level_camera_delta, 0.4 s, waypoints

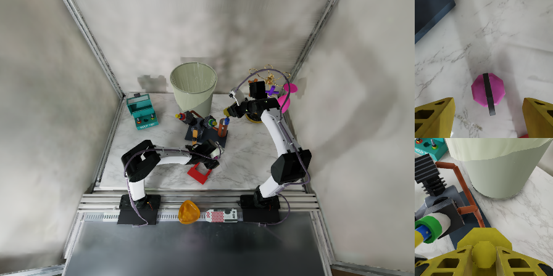R 131 674 572, -57 67 47, 66 3 75, 17. L 57 916 403, 47 83 29, 53 0 -85, 55. Camera 952, 2 86 51, 100 -2 0

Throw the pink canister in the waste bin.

R492498516505502498483 L512506510501500497499
